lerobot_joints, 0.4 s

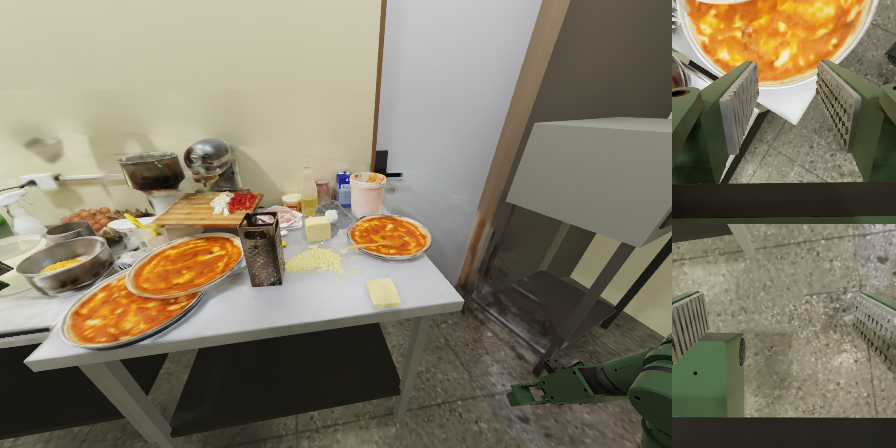R joints 122 -85 71 133 16 -145 -151, 371 -435 -85, 30 -1 -95, 1 -100 1, 85. L joints -106 19 75 -94 -117 97 41, 436 645 227, 34 -12 -93, -75 -64 -19, 38. Torso joints 25. Base. Head 0 28. Camera 104 0 514, 88 0 -47, 0 -100 -1
{"right_j1.pos": 122.4, "right_j2.pos": -85.0, "right_j3.pos": 71.4, "right_j4.pos": 133.5, "right_j5.pos": 15.7, "right_j6.pos": -145.3, "right_j7.pos": -151.0, "right_grip.pos": 100, "left_j1.pos": -105.8, "left_j2.pos": 19.3, "left_j3.pos": 75.3, "left_j4.pos": -93.6, "left_j5.pos": -117.2, "left_j6.pos": 97.3, "left_j7.pos": 40.7, "left_grip.pos": 45, "t1.pos": 25.0, "forward.pos": 0.0, "left.pos": 0.0, "turn_left.pos": 0.0, "pan.pos": 0.0, "tilt.pos": 28.2}

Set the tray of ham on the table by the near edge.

{"right_j1.pos": 122.4, "right_j2.pos": -85.0, "right_j3.pos": 71.4, "right_j4.pos": 133.5, "right_j5.pos": 15.7, "right_j6.pos": -145.3, "right_j7.pos": -151.0, "right_grip.pos": 100, "left_j1.pos": -105.8, "left_j2.pos": 19.3, "left_j3.pos": 75.3, "left_j4.pos": -93.6, "left_j5.pos": -117.2, "left_j6.pos": 97.3, "left_j7.pos": 40.7, "left_grip.pos": 47, "t1.pos": 25.0, "forward.pos": 17.8, "left.pos": -8.6, "turn_left.pos": -1.5, "pan.pos": 0.0, "tilt.pos": 28.2}
